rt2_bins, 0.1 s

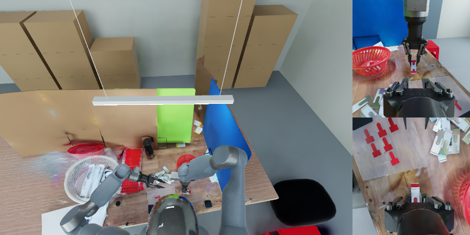R 398 -52 29, 1 -1 -100, 99 -10 1, 21. L 410 93 90, -8 -88 -47, -100 9 0, 32. Camera -73 -11 1296, 68 3 -73, 4 -100 0

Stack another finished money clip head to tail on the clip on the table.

0 128 128 126 128 128 128 255 128 128 128 128 128 128 172
